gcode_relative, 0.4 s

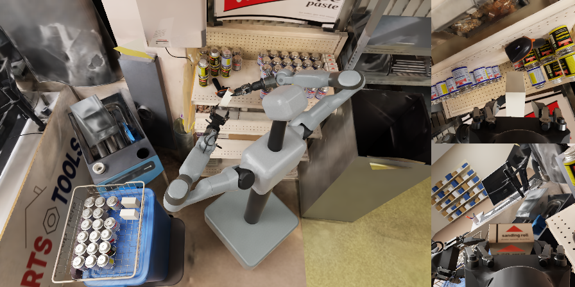R 419 -106 177, 52 78 -33, 56 -61 -56, 75. L 387 -10 161, 50 -85 -15, 84 43 34, 64. Camera -381 694 1503, 39 -33 -86, -65 -76 0

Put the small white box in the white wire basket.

T1 G91 G1 X0.4 Y-0.1 Z0.4 A0.0 B0.0 C0.0 S33.7
T2 G91 G1 X3.6 Y-3.4 Z-0.3 A-0.2 B-0.5 C0.6 S64.4
